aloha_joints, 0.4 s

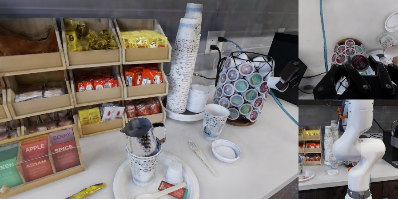R joints -4 -9 -7 -148 3 164 -7, 529 -98 224, 39 -5 -92, 11 99 0, 50. Camera 251 529 436, 79 -40 -48, -43 -90 4
[-0.074, -0.149, -0.114, -2.577, 0.047, 2.865, -0.126, 0.56]

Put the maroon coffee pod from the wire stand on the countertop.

[-0.253, 0.162, 0.169, -2.668, 0.287, 3.315, -0.271, 0.11]
